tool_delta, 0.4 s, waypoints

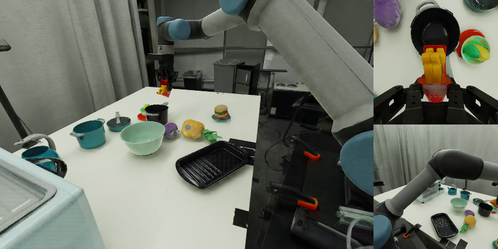R -110 253 900, -6 99 -8, -81 0 59, 29. Camera 421, -2 46 89, 100 4 0

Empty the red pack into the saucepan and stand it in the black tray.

R514499504500467500471
